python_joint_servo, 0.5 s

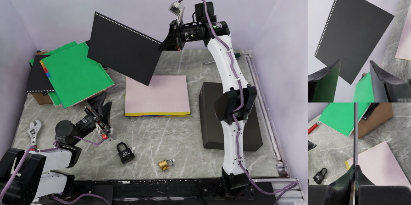R joints 13 131 144 -55 -58 -13, 475 -52 306, 19 92 -34, 87 -32 -38, 2. L joints -16 71 6 75 33 70, 295 152 212, 64 -75 15, -10 -29 -95, 48. Camera -186 5 971, 52 -3 -85, -2 -100 2
right.servo_j([0.225, 2.286, 2.514, -0.961, -1.018, -0.230])
right.gripper.move(0.002)
left.servo_j([-0.276, 1.242, 0.105, 1.307, 0.579, 1.213])
left.gripper.move(0.048)

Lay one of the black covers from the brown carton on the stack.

right.servo_j([0.144, 2.171, 2.355, -1.126, -1.121, 0.059])
right.gripper.move(0.000)
left.servo_j([-0.274, 1.248, 0.093, 1.365, 0.590, 1.214])
left.gripper.move(0.049)
